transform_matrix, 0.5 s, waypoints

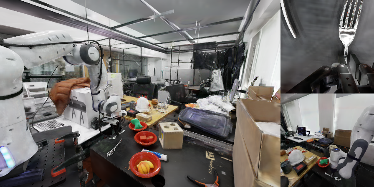R 520 269 19, 0 0 -100, -45 90 0, 14. Camera 179 -564 558, 56 80 -20, 82 -57 0
matrix: -0.895 -0.446 0.004 0.520 -0.446 0.895 0.001 0.269 -0.004 -0.001 -1.000 0.019; gripper: 0.014

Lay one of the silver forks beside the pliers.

matrix: -0.888 -0.459 -0.001 0.521 -0.459 0.888 -0.002 0.259 0.002 -0.002 -1.000 0.052; gripper: 0.000
